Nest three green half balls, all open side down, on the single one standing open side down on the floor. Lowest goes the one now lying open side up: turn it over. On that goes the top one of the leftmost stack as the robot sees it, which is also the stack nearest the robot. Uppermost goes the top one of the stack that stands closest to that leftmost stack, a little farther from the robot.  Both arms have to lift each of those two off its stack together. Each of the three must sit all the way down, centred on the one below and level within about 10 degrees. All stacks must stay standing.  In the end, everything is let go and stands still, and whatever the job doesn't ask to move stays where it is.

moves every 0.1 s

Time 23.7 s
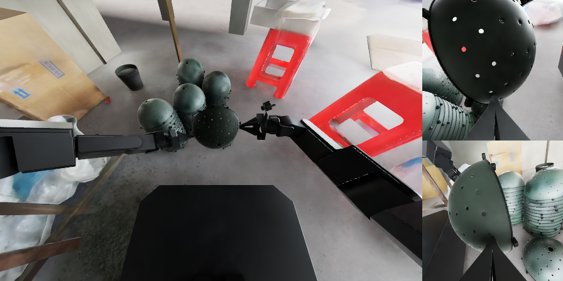C560 R527605323403521512518529594000e611581256 L478615316590526534525532409000e386547277

R481502459481493499500 L549465481485506487500
R479502457481493499500 L547467480485506488500e509506507
R478501457481492499500 L546468479485506489500e509507506
R476500456481492500500 L544470478484504488500
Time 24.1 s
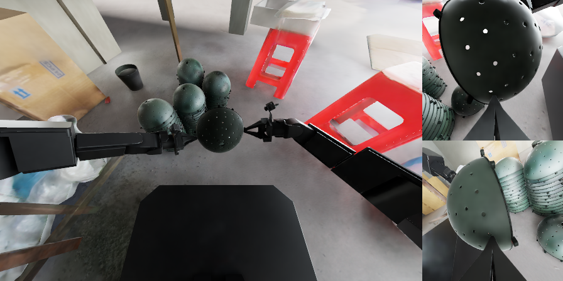C560 R531606319404527511524550583000e618575254 L482614314590530531530510405000e385547276

R474500455481492500500 L543473474484505489500
R472498455481493500500 L542475473484505490500
R472498455482493500500 L542475472483505490500
R471496456482493501500 L541476472483504490500
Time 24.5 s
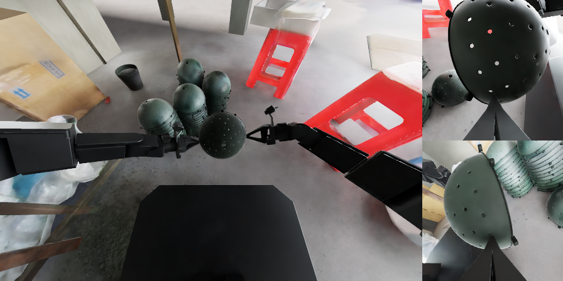C560 R534609313407537507533571563000e624569252 L484615309589537528537482409000e385548276

R470496458482494501500 L541476471484504490500
R469495459482495500500 L540476471484504491500
R468493459482495501500 L540476471484504491500
R467491460483494501500e497505499 L540476472484503491500e509511504
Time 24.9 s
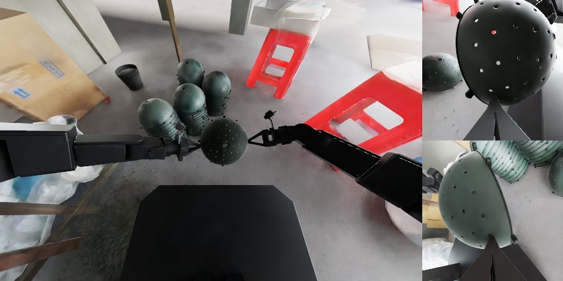C560 R536611307411546503544581539000e626566250 L486616305586544526544461419000e385549275

R467491463484494501500e495506500 L539476472485503492500e509512503
R466487469491494505500 L539472477491505490500
R466483473492495504500 L540469477491505490500
R465484473486497502500 L539470477487503491500
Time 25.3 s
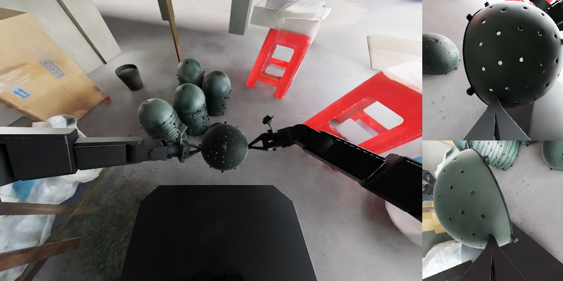C560 R536614303415552499551584519000e627565249 L486619302583550524551448432000e385550274

R466483473485497501500 L540469476486503491500
R466484474486497501500 L541469477486502491500
R465482477487497501500 L541468479486501491500
R466482479486498500500 L542468479486502491500
